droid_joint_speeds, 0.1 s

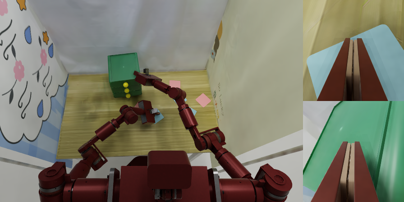R joints 151 -115 -88 -28 39 35 -10, 640 129 232, 60 72 -34, 35 -62 -70, 0. L joints 49 96 -35 -62 -50 53 35, 467 -3 19, 19 -66 -72, -98 -21 -6, 0. Camera -1 53 1313, 40 -1 -92, 0 -100 1

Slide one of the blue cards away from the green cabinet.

[0.01, 0.00, 0.00, 0.01, 0.00, 0.00, 0.00, 1.00, 0.15, -0.04, -0.35, -0.15, -0.11, 0.31, 0.24, 1.00]
